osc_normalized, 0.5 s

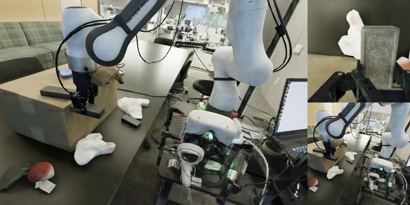R 521 259 276, 0 -1 -100, -8 100 -1, 51. Camera 175 671 644, 17 -84 -52, -95 -29 14

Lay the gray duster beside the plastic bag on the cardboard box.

[0.387, -0.300, 0.267, -0.002, -0.003, 0.087, 0.76]
